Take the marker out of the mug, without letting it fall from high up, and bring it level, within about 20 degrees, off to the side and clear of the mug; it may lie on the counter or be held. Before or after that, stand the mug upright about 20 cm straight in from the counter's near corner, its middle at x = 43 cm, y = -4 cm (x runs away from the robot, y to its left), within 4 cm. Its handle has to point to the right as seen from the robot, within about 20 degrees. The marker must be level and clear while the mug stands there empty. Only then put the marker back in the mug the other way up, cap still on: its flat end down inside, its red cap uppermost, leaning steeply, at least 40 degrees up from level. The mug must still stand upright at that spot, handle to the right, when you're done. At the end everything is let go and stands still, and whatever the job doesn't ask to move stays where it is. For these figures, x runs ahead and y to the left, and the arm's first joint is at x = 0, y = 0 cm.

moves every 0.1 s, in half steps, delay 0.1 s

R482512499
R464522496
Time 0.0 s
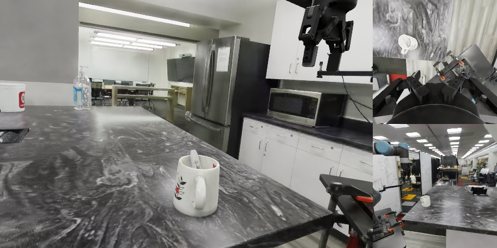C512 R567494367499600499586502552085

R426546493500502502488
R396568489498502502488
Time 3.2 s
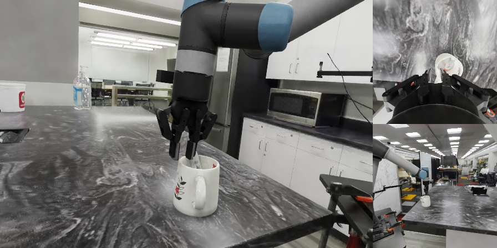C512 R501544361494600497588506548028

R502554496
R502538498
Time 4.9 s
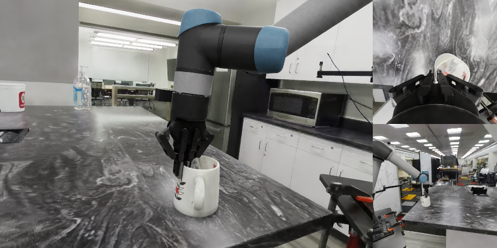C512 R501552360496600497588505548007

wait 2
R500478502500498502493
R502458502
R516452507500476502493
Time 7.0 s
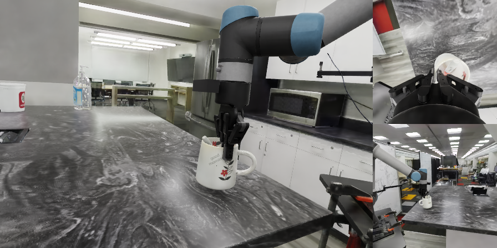C512 R528545373502600495469506595007

R573500529500400500493
R573500529500400500493
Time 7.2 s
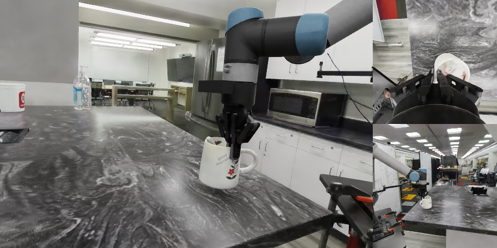C512 R532545375503600495450506587007

R573500529500400500493
R573500529500400500493
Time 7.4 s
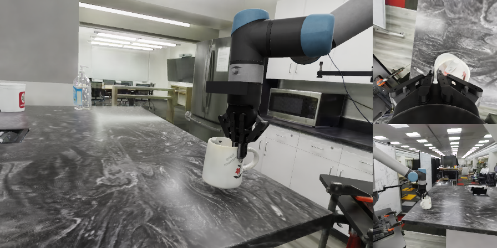C512 R536545377504600496433506574007

R573500527500400500493
R573500527500400500493
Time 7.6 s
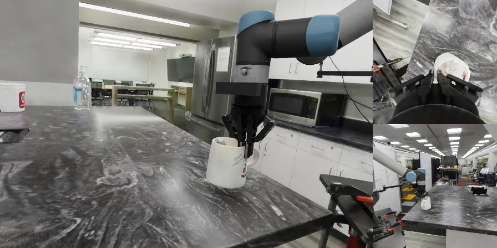C512 R540545379505600497419506559007

R573500529500400500493
R571500529500400500493
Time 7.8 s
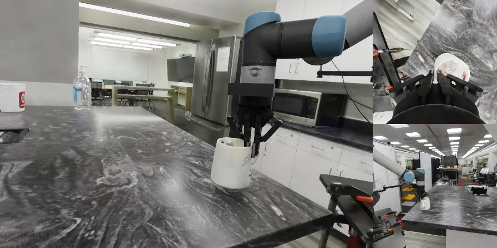C512 R544545381506600498409506541007

R571502529500400500493
R565506527500410500493
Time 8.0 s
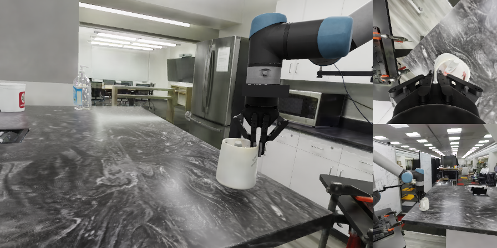C512 R548545382506600499402506521007

R559510523500418500493
R543520516500440500493
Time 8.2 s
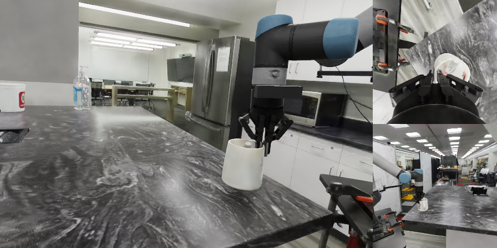C512 R552545384506600500400506501007

R531530511500458500493
R520528505500476502493
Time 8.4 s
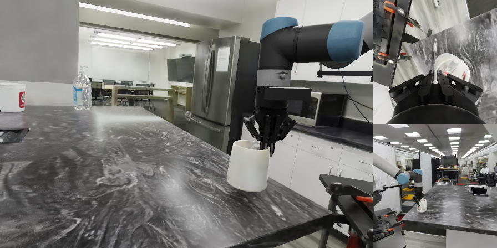C512 R555546385506600501401506487007

R512522503500486502493
R506514500500494500493
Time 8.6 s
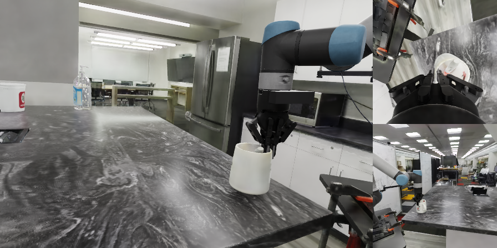C512 R556548386506600501402506481007

R504508498
R502506498
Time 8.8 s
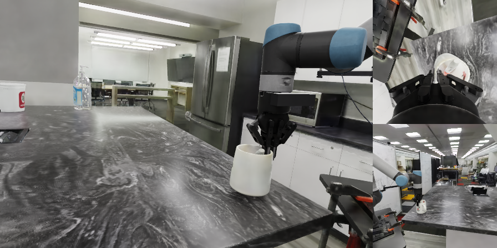C512 R557548386506600501402506479007

R502504496
R502504496
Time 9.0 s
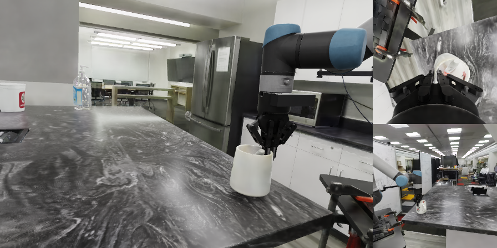C512 R557549386506600501402506479007

hold
hold
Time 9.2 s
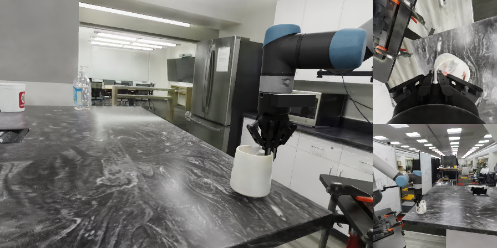C512 R557549386506600501402506479007

hold
hold
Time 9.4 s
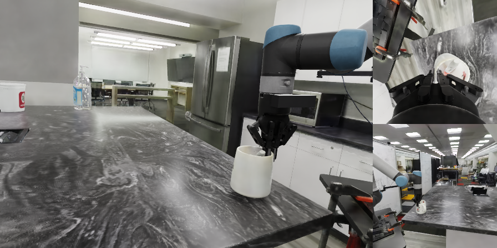C512 R557549386506600501402506479007

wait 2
R498504502
R498510502
R498516502
R500518502
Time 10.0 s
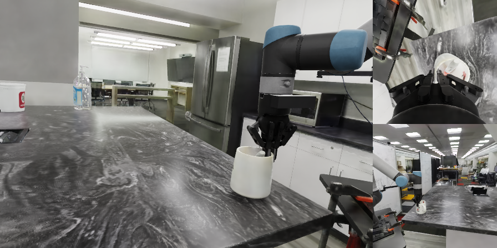C512 R557550386506600501402506479007

R500516500
R500512500
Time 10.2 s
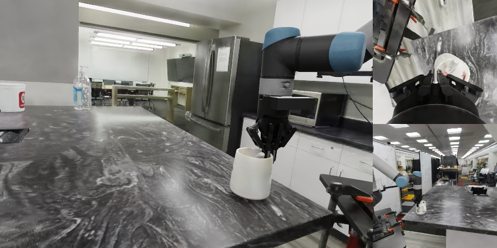C512 R557551386506600501402506479007

R500508500
R500504500
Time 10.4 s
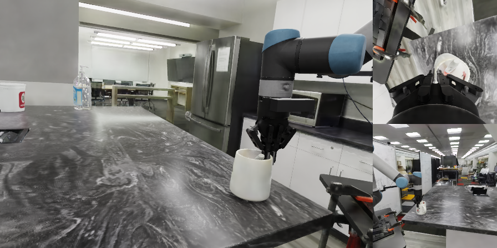C512 R557551386506600501402506479007

hold
hold
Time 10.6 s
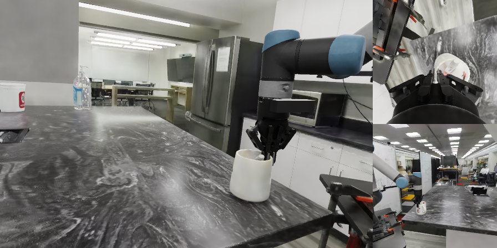C512 R557552386506600501402506479007

R500500500500500500521
R500500500500500500521
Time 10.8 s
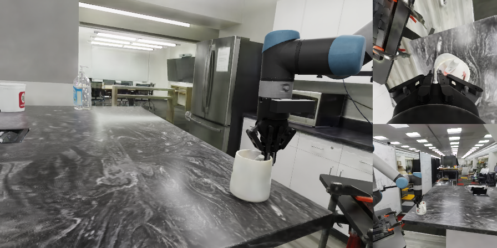C512 R557552386506600501402506479007

R500500500500500500521
R500500500500500500521
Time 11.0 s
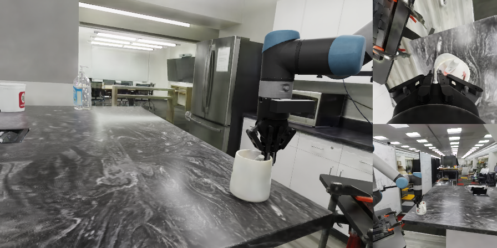C512 R557552386506600501402506479008

R500500500500500500518
hold
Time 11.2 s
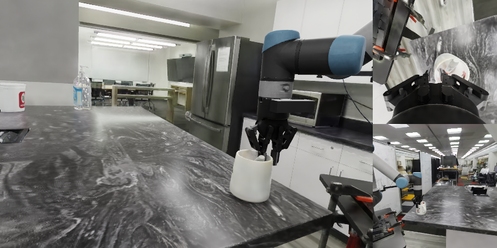C512 R557552386506600501402506479027

hold
hold
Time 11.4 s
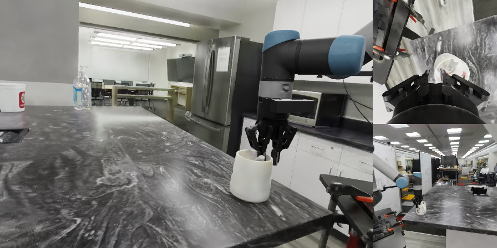C512 R557552386506600501402506479028

R500482500
R498464500
R492438500496500500500
R484416499490502500500
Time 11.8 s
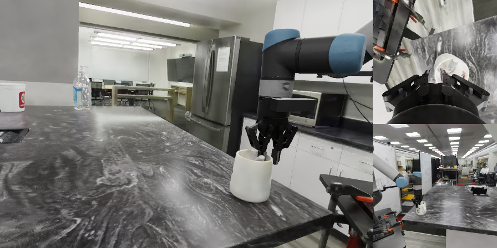C512 R557551386506600501402506479028

R468428497472508501500
R452444494454512500500
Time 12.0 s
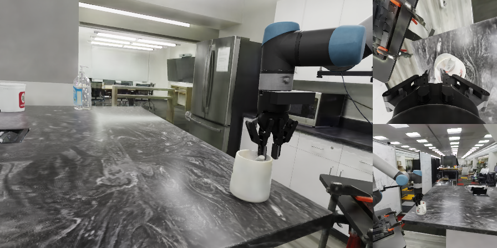C512 R556546386507600499402506479028

R444462493444516499500
R440476493438518501500
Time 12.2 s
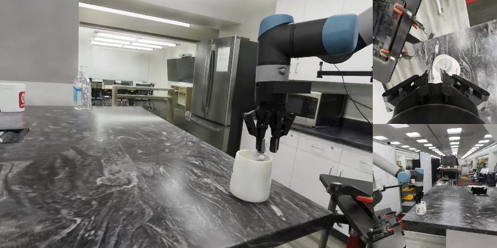C512 R554543385507599491402505481028

R448484496446516501500
R458490498456514502500
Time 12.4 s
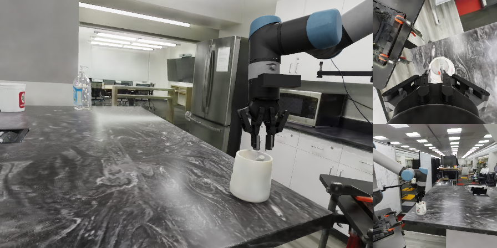C512 R550541384506597475401502484028

R470492499470508501500
R482494501482506501500
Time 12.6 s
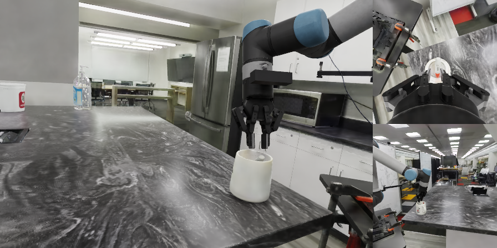C512 R548541384505595469401501486028

R490496502490502500500
R494496502
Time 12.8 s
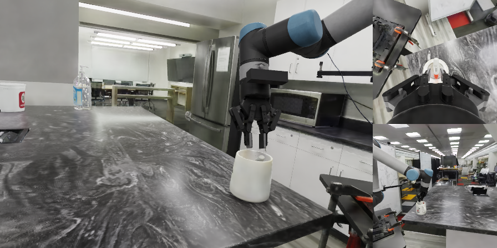C512 R547541384505593464401500488028

R496498502
R496498502
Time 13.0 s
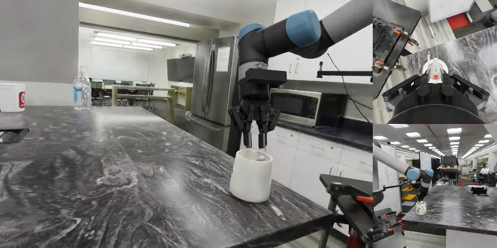C512 R546541384505593463401501488028

R498498502
hold
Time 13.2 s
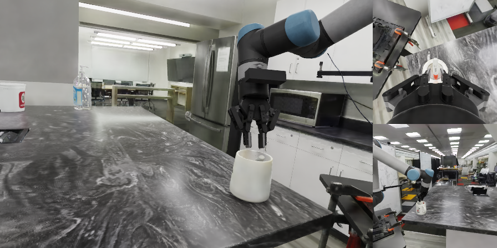C512 R546540384505593463401501488028

hold
hold
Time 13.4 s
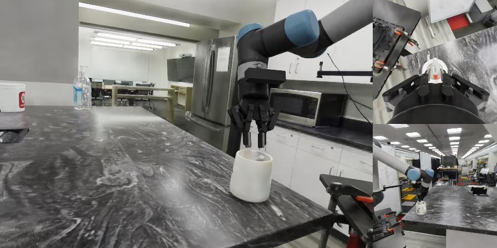C512 R546540384505593463401500488028

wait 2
R500516494
R501532486500498500500
R501548480
R503560474500496500500
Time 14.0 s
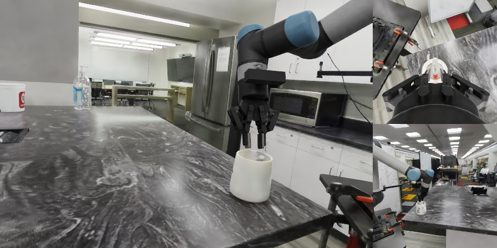C512 R546541384505593463401500488028

R503558474
R503554476
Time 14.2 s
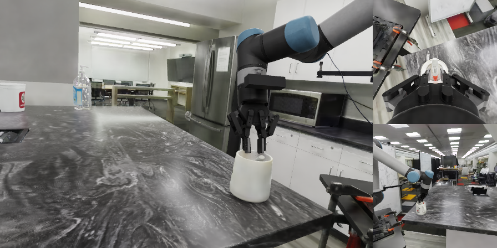C512 R546545383505593463401500487028

R503540482
R503526486
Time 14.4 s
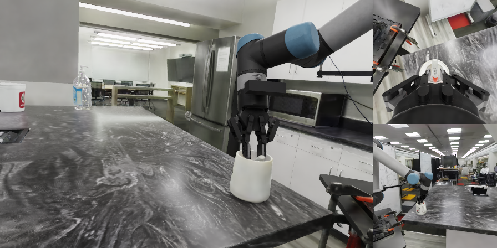C512 R546548382505593463401500486028

R502516490
R502510492
